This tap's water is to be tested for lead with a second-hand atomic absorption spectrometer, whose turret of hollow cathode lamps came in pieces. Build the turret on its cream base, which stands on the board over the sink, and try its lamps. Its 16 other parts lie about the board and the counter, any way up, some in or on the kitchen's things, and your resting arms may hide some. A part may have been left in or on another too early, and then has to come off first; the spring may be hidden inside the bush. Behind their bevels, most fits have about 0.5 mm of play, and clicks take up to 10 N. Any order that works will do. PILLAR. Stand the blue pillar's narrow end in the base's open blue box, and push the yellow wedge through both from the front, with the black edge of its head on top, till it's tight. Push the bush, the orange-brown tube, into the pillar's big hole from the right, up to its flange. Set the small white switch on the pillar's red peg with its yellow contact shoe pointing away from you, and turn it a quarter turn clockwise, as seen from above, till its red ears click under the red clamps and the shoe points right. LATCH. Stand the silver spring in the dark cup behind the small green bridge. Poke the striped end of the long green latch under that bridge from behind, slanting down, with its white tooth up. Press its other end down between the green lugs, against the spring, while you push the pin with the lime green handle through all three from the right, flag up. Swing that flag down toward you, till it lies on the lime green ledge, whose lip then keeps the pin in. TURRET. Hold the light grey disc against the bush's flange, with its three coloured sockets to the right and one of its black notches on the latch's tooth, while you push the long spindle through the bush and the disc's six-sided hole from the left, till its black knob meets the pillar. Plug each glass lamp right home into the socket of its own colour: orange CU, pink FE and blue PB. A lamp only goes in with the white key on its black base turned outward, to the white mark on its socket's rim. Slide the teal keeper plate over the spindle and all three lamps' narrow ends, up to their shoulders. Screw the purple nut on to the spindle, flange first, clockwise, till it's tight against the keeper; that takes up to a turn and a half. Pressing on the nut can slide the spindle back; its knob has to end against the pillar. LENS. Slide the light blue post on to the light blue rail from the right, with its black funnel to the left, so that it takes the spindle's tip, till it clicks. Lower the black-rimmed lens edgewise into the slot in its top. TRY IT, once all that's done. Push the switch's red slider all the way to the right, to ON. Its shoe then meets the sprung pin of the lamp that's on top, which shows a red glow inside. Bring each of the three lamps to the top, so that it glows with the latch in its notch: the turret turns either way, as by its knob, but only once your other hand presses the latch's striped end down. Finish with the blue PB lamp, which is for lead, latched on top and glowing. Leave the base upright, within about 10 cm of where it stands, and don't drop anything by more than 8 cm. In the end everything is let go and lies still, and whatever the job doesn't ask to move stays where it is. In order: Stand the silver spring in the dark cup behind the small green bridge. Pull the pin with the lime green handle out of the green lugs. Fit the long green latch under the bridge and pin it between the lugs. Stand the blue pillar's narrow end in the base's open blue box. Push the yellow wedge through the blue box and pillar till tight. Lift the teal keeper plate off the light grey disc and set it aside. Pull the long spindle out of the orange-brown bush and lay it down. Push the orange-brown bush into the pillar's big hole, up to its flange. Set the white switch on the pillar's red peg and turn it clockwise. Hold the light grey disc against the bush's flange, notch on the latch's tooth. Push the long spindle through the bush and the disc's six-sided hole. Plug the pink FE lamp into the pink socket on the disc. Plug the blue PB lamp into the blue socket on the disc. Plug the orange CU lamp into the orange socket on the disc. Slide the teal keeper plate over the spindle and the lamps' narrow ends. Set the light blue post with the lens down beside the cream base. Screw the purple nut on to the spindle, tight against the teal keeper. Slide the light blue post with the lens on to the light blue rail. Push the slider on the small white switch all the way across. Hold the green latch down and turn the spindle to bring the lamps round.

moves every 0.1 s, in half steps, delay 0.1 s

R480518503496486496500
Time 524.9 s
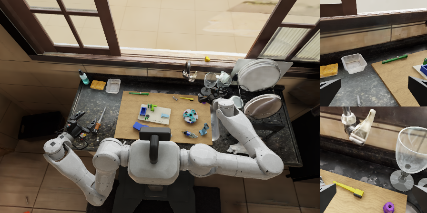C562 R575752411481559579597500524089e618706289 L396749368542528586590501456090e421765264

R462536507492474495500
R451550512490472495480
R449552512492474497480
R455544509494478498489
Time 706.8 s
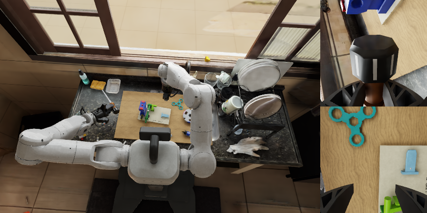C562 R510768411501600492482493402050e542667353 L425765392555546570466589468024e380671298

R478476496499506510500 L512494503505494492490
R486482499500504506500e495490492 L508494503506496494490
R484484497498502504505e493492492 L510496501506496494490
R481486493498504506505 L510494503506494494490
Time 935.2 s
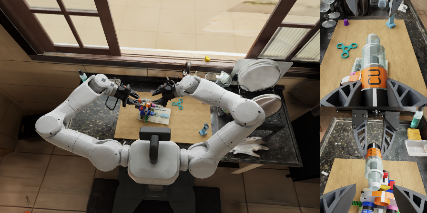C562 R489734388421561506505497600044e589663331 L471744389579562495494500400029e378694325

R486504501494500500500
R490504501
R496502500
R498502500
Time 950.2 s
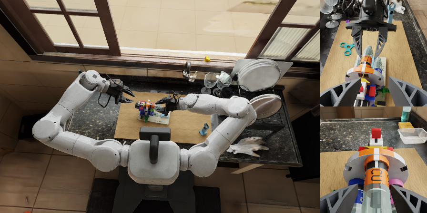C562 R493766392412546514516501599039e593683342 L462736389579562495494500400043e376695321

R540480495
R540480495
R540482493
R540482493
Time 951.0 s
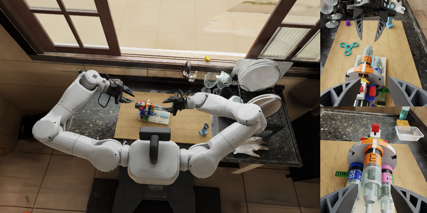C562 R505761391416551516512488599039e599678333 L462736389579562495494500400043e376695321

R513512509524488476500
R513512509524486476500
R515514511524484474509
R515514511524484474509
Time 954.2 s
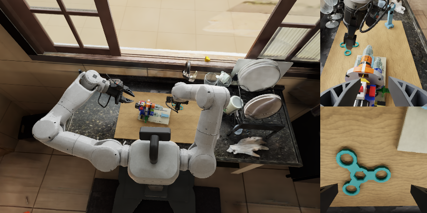C562 R530785412500596527400498506085e555661349 L462736389579562495494500400043e376695321

R504504500
hold
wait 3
R502522506
R503538512498502498500
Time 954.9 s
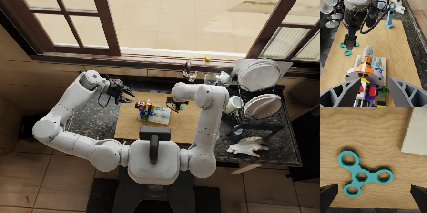C562 R531786413501596527400499505085e554663350 L462736389579562495494500400043e376695321

R505542510
R503530510
R502524506
R500520506
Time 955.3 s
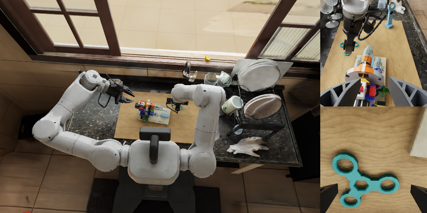C562 R531793414502597526400500506085e553668353 L462736389579562495494500400043e376695321

R500518506
R500512504
R500510502
R500512504
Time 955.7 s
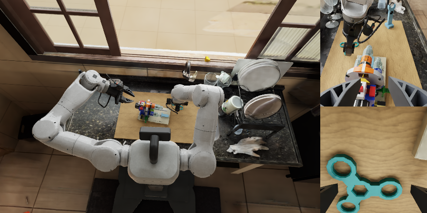C562 R531796415502597526400500506085e553670355 L462736389579562495494500400043e376695321

R500514504
R500514504
R500510502
R500506502500500500460
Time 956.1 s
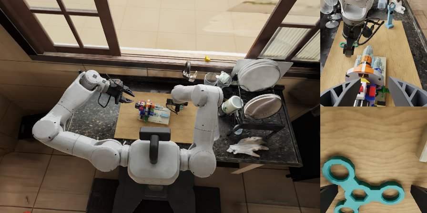C562 R531798416502597526400500506085e552672356 L462736389579562495494500400043e376695321

R498502502500500500460
R500500500500500500460
R500500500500500500460
R500500500500500500460
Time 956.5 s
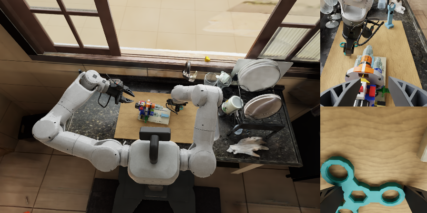C562 R531798416502597526400500506067e552672356 L462736389579562495494500400043e376695321

R500500500500500500460
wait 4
R500484500
R500466500
R500454502
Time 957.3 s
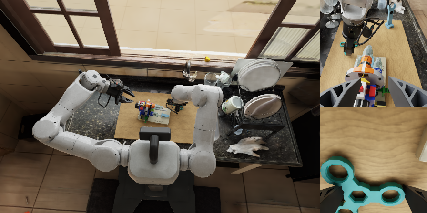C562 R531797416502597525400500505067e552671356 L462736389579562495494500400043e376695321

R498454502
R498470498501512512490
R496486494500524524490
R497496492498528530490
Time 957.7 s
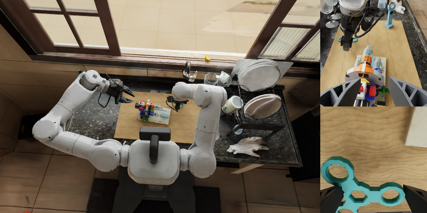C562 R531790416498597525401495511067e555667352 L462736389579562495494500400043e376695321

R493494492498528530490
R495492490496528528490
R493492490496526528490
R493492490494526530490
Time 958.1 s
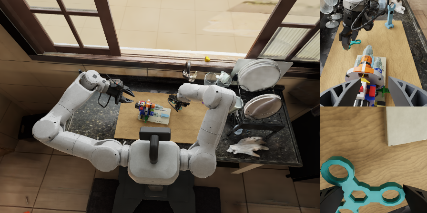C562 R530789414483595525408475531067e565667351 L462736389579562495494500400043e376695321

R493492488492526531490
R493492488490526529490
R493492486490526529490
R491492487488526529490
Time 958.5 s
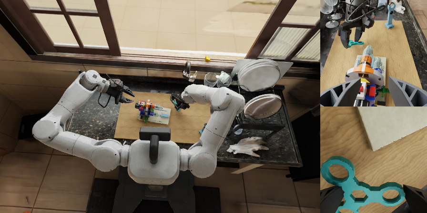C562 R529788412468591524423460549067e574669348 L462736389579562495494500400043e376695321

R491494485486526529490
R491492485486524529490
R493492484486524529490
R493492484484524529490
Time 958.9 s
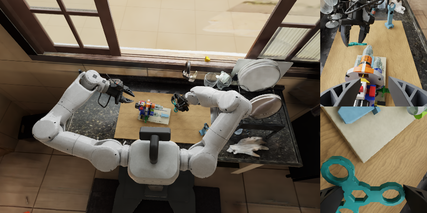C562 R527786409454586523443451566067e582672345 L462736389579562495494500400043e376695321

R491492483482522529490
R493492482480522528490
R493492484480522528490
R493492486480520528490
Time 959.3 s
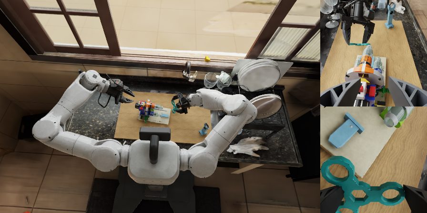C562 R525784405440577521465452580067e589676342 L462736389579562495494500400043e376695321

R495492484478518526490
R495492486478518526490
R495492486478518526490
R495492486476518526490
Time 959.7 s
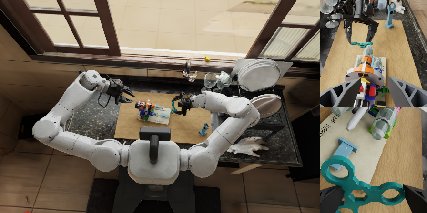C562 R524783402429568518486461591067e594681340 L462736389579562495494500400043e376695321

R495492486476516526490
R495492486474516526490
R495492486472514526490
R493492488474512526490
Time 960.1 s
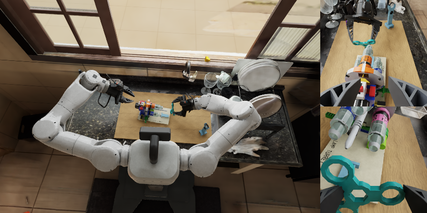C562 R522781398419557515503478598067e597686339 L462736389579562495494500400043e376695321

R495492488474512524490
R495494488472512524490
R495492488470510524490
R497494488470508524490
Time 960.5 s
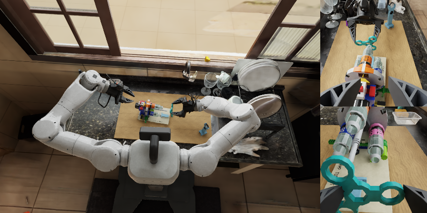C562 R521779396411544512513501599067e600691339 L462736389579562495494500400043e376695321

R497494492470508524490
R497496492470508522490
R497496492470506522490
R497496492468504522490
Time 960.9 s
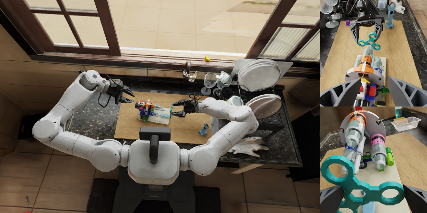C562 R520778393405530508516526595067e600698340 L462736389579562495494500400043e376695321

R500496494468502522490
R494498496479502516490
R488500501488500507490
R484498501492500507490
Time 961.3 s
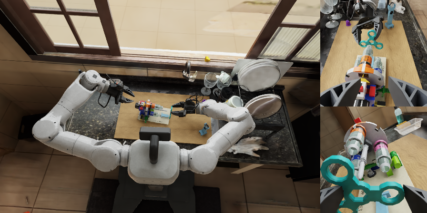C562 R519777392402519506514545588067e600703341 L462736389579562495494500400043e376695321

R484496501492500507490
R488498499494500504490
R494498500
hold
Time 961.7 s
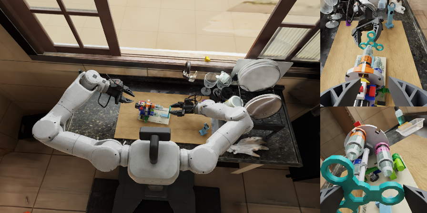C562 R517777392401516505513549586067e599705342 L462736389579562495494500400043e376695321

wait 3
R490498501498498502490
R480500503
R476502504
R476502506498500496490
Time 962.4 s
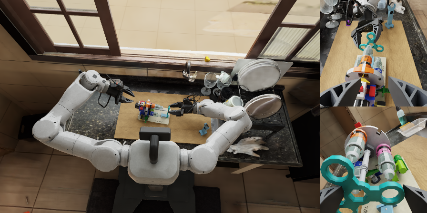C562 R514777393401515504511550586067e597705344 L462736389579562495494500400043e376695321

R478502504
R478498502500500496490
R486500501
R488498501500498496490
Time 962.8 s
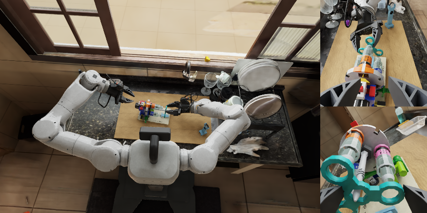C562 R510777393402517505513551585067e596705345 L462736389579562495494500400043e376695321

R488500501
R490500501
R490500501500500496490
R486500503
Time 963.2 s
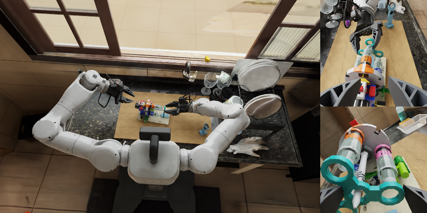C562 R508777394402519504513551585067e595704346 L462736389579562495494500400043e376695321

R488498501500500496490
R496500500
hold
hold
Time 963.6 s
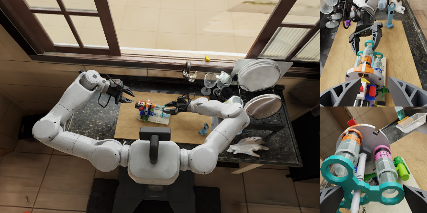C562 R506777394402521504515551585067e594703347 L462736389579562495494500400043e376695321

hold
R498502500
R496502500498498496490
R494502500
R494500502
R496498502
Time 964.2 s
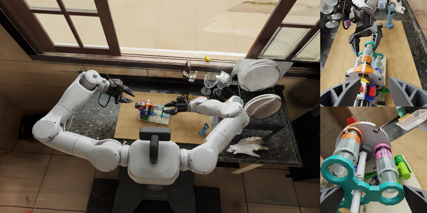C562 R506778394403523503515552584067e594702347 L462736389579562495494500400043e376695321

R496494502
R494494502502500502490
R492496503502500504490
R492494503
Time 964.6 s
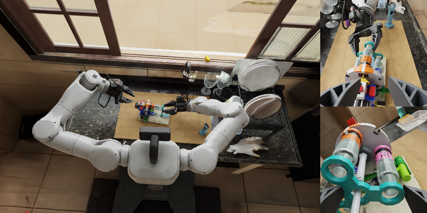C562 R505777394403523503514551585067e593702347 L462736389579562495494500400043e376695321

R494492500
R494492500
R496492502
R498494502
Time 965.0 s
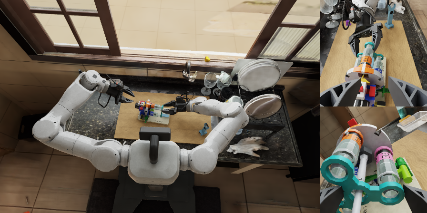C562 R504777394403522503514551585067e593702347 L462736389579562495494500400043e376695321

R498494502
R498494502
R498494502
R498496502
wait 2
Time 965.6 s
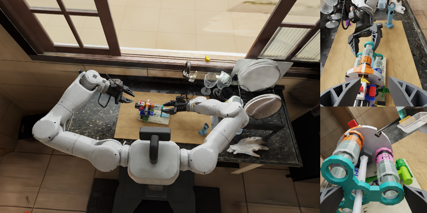C562 R504776394402522503514551585067e593702347 L462736389579562495494500400043e376695321

hold
R498498500500500498490
R496496500502498496490
R492498501
R488500501
R488502499
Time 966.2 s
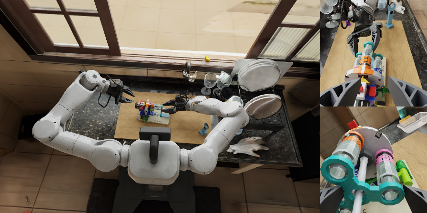C562 R503776395403523503514550585067e593701348 L462736389579562495494500400043e376695321

R486500499
R486502501
R486502501
R494502500
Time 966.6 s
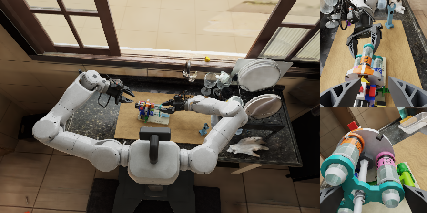C562 R501775395403523502514550586067e592701349 L462736389579562495494500400043e376695321

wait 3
R498502500
R496502500
R494500500
R494500500
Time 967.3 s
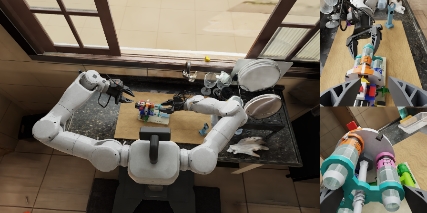C562 R500776395403523503514550585067e591701349 L462736389579562495494500400043e376695321

R494500498
R496500498
hold
R496500498
R496500498
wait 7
R500504498500500504490
R500508498501500510490
R500506498501500508514
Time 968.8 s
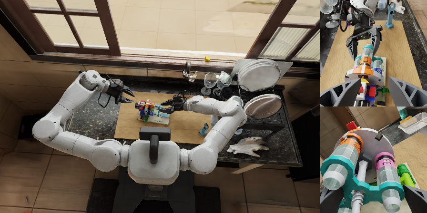C562 R500776395402522503514550585067e591702349 L462736389579562495494500400043e376695321

R500502498500500502509
R500500498500500500507
R504504500
R504504502
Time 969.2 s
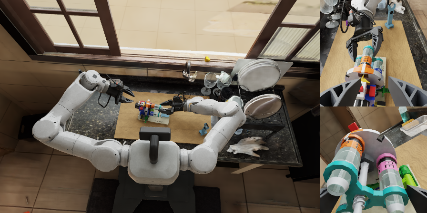C562 R499776395402519503512550586075e591704349 L462736389579562495494500400043e376695321

R504504502
R524502496
R544502493
R552490494
R548478497
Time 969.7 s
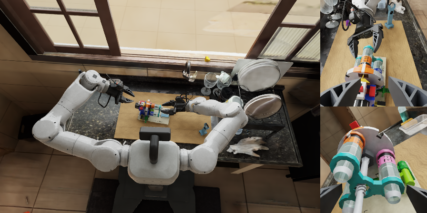C562 R504776394402519503512550586075e593703347 L462736389579562495494500400043e376695321

R536450503
R525428506
R532446496511494489500
R547478481520488476500
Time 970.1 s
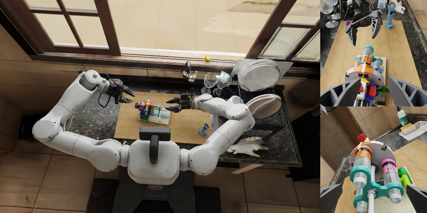C562 R511766394402521502513549586075e598697342 L462736389579562495494500400043e376695321

R560492476522486472500
R566490473520484474500
R545492481513490485500
R545492481511492487500
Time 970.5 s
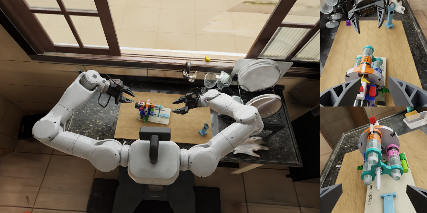C562 R522764390408538497510533594075e602688334 L462736389579562495494500400043e376695321

R558492472513488483500
R558488476513488485500
R558490476513488485494
R564490471513486483494
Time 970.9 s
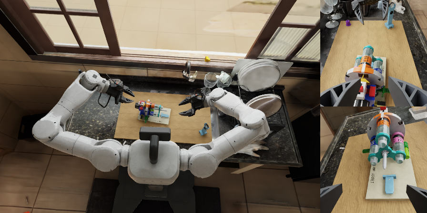C562 R533763385413549493505524597074e605685327 L462736389579562495494500400043e376695321

R564488471513486483500
R564490471513486485500
R566490471513486485500
R566490471511486485500
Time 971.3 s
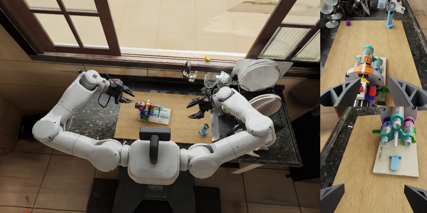C562 R547761379421560489497514599070e608682319 L462736389579562495494500400043e376695321

R537492483507492491500
R539492483507490491495
R556492474509484487495
R564490475511484485500
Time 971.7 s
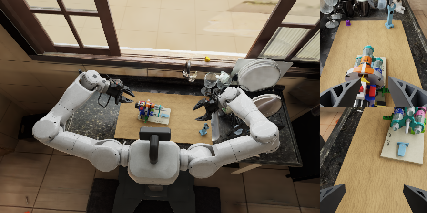C562 R557759374428567486488508599067e610681312 L462736389579562495494500400043e376695321

R564490475511482483500e496478474
R562490473511480483500e490468479
R556492476509484483500
R547494481507486485500
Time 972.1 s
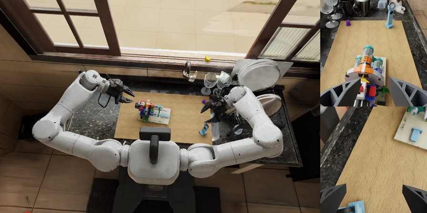C562 R570758369438577483476502597066e610677307 L462736389579562495494500400043e376695321

R537494483505486488500
R529496486505486490500e480462501
R523498488503488492500e474456506
R521498488501492492500
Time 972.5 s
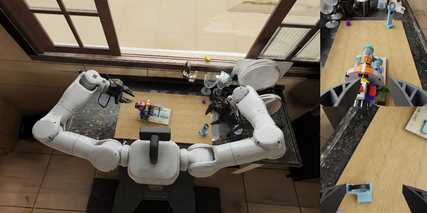C562 R577757366446582480466500594066e608673305 L462736389579562495494500400043e376695321

R514498495
R510504493502496496500e482474507
R509508491502492494500e477466510
R509510487501492492500
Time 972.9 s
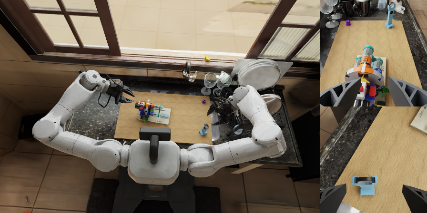C562 R579757365450584480462499592066e606669306 L462736389579562495494500400043e376695321

R507512487502492494500
R505508492502494496500
R502504496e484482507
Re485482509
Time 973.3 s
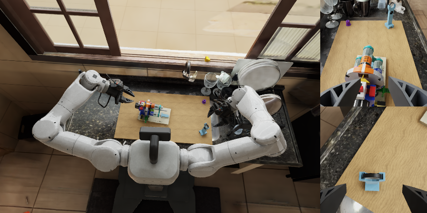C562 R580758363454586479458500591066e604666306 L462736389579562495494500400043e376695321

R504502496
hold
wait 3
R491520493
R483536489498502498500
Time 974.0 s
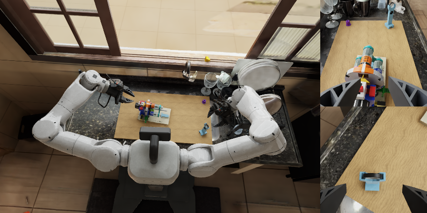C562 R580759363454586479457500590066e602664307 L462736389579562495494500400043e376695321

R479538485
R483528489498502500500
R487524491
R489520493
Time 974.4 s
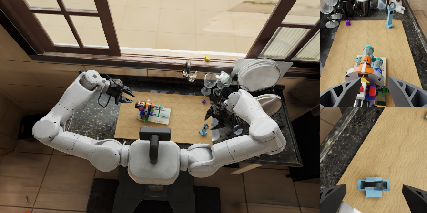C562 R577766361455587478459501591066e603665308 L462736389579562495494500400043e376695321

R490516495
R494510498
R494508498
R492510499
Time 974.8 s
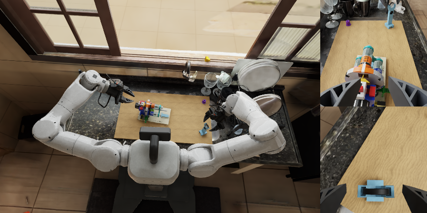C562 R576769360455586478459502591066e603666309 L462736389579562495494500400043e376695321

R492512497
R492512499
R494508498
R494504500502500500460
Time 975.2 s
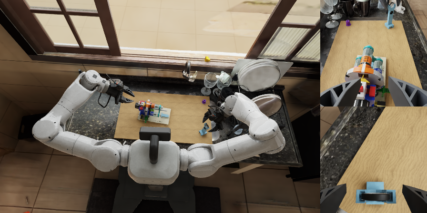C562 R575771359455586478459502591066e604667309 L462736389579562495494500400043e376695321

R496502500502500500460
R498498500500500502460
R500498502500500502462
R502500502500500500462
